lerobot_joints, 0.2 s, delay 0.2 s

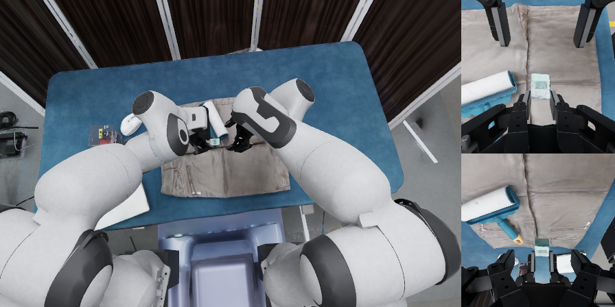R joints 23 -11 -11 -149 48 134 19, 408 -65 203, -2 57 -82, -100 -3 0, 72. L joints -28 -5 2 -148 -44 147 53, 406 6 169, 2 -43 -90, -100 -4 0, 25. Camera 39 -47 1116, 32 -2 -95, -5 -100 1
{"right_j1.pos": 22.7, "right_j2.pos": -10.9, "right_j3.pos": -10.9, "right_j4.pos": -149.0, "right_j5.pos": 47.9, "right_j6.pos": 133.8, "right_j7.pos": 19.5, "right_grip.pos": 84, "left_j1.pos": -27.9, "left_j2.pos": -5.5, "left_j3.pos": 2.0, "left_j4.pos": -148.3, "left_j5.pos": -43.8, "left_j6.pos": 147.3, "left_j7.pos": 53.3, "left_grip.pos": 29}

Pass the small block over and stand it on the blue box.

{"right_j1.pos": 23.7, "right_j2.pos": -9.3, "right_j3.pos": -10.6, "right_j4.pos": -149.1, "right_j5.pos": 50.0, "right_j6.pos": 135.3, "right_j7.pos": 18.3, "right_grip.pos": 62, "left_j1.pos": -27.9, "left_j2.pos": -5.5, "left_j3.pos": 2.0, "left_j4.pos": -148.3, "left_j5.pos": -43.8, "left_j6.pos": 147.3, "left_j7.pos": 53.3, "left_grip.pos": 0}
